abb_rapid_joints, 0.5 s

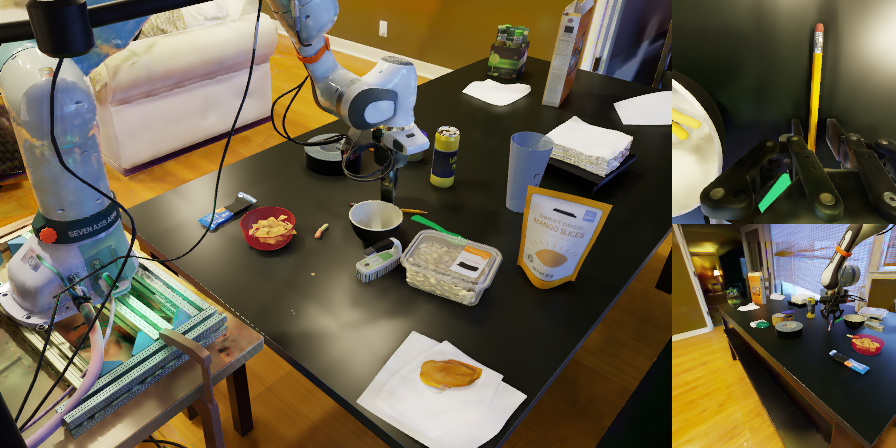R joints -16 47 -2 -102 1 150 43, 608 -195 15, -1 -1 -100, 87 48 -1, 29. Camera -312 -816 716, 63 53 -57, 65 -76 0
MoveAbsJ [-16.1,47.5,-1.7,-102.2,1.1,150.2,43.2], vmax, fine, tool0;
g_MoveTo 29.4;

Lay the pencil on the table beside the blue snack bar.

MoveAbsJ [-16.7,48.0,-1.3,-101.7,1.3,150.5,42.3], vmax, fine, tool0;
g_MoveTo 30.0;
